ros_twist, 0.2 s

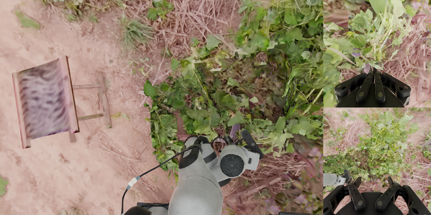R 348 -357 520, 47 -3 -88, 1 -100 4, 90. L 326 -45 45, -2 -21 -98, -85 -50 13, 1. Camera 506 139 1033, 0 16 -99, 0 -99 -16

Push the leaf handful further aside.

right_twist: {linear: {x: 0.000, y: 0.000, z: 0.000}, angular: {x: 0.00, y: 0.00, z: 0.00}}
right_gripper: {position: 0.090}
left_twist: {linear: {x: -0.008, y: -0.071, z: 0.007}, angular: {x: -0.25, y: 0.04, z: 0.13}}
left_gripper: {position: 0.000}
